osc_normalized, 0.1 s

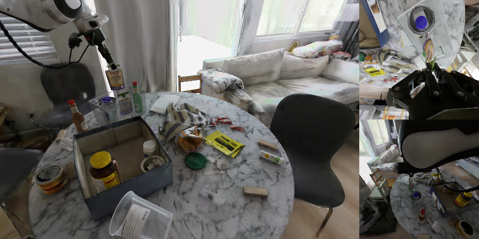R 721 216 284, 28 -18 -94, 48 88 -3, 15. Camera 230 -506 551, 67 47 -57, 57 -82 0

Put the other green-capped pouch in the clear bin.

[0.065, 0.046, -0.013, 0.001, 0.001, 0.116, 1.00]
